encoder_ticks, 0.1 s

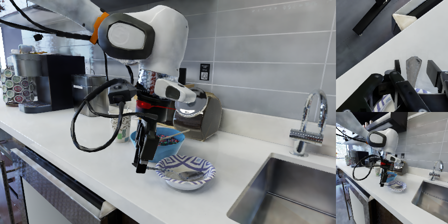R joints 74 37 -103 -142 42 113 -13, 357 -168 60, -15 15 -98, 73 68 -1, 44. Camera -10 -430 294, 86 45 -23, 46 -89 2
2888,2467,876,430,2529,3328,1902,44

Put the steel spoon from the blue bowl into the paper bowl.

2903,2476,850,437,2519,3304,1903,43
